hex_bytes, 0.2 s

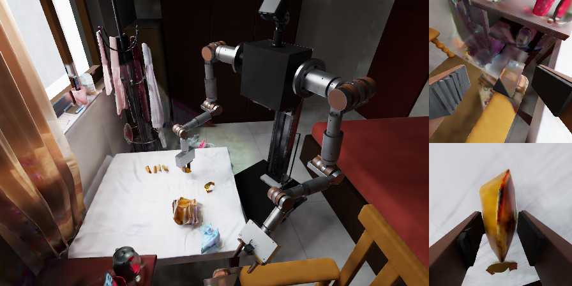R -192 1049 1218, 0 100 -1, 59 1 81, 38. L 112 893 487, -59 67 -45, -60 0 80, 72. Base. Camera 1111, 0 56 83, 100 0 0

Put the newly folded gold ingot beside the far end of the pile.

82A7F9772800800800865800800800800800800000800800800
